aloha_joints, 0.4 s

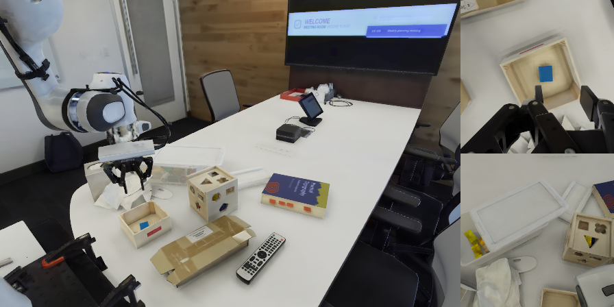R joints 18 12 3 -150 -3 161 -37, 396 154 202, -2 -2 -100, -86 51 1, 45. Camera 81 -492 647, 69 56 -45, 62 -78 -2
[0.313, 0.206, 0.049, -2.616, -0.057, 2.801, -0.639, 0.51]

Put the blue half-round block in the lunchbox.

[0.331, 0.405, 0.050, -2.530, -0.085, 2.931, -0.671, 0.51]
